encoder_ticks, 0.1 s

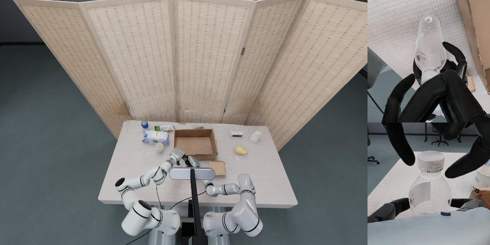R joints 48 -112 20 -88 -49 60 -14, 380 77 133, -11 95 -31, 99 11 0, 55, tips -1 97 123, -13 139 143, -18 80 87, -32 84 75, -49 86 65. L joints -37 -101 -67 -128 167 -72 -46, 379 81 195, -17 -37 -91, 91 -41 -1, 41, tips 19 92 122, 42 127 144, 31 82 79, 47 86 69, 60 82 57. Camera -82 24 1229, 62 4 -78, 5 -100 -1
2596,771,2272,1052,1486,2726,1884,55,-1,97,123,-13,139,143,-18,80,87,-32,84,75,-49,86,65,1630,899,1286,587,3953,1225,1522,41,19,92,122,42,127,144,31,82,79,47,86,69,60,82,57

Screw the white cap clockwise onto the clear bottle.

2596,771,2272,1052,1486,2726,1884,48,-1,96,123,-13,139,143,-18,80,87,-32,84,75,-49,86,65,1628,897,1285,583,3961,1217,1519,18,17,94,119,41,122,143,31,82,79,47,86,69,60,82,58
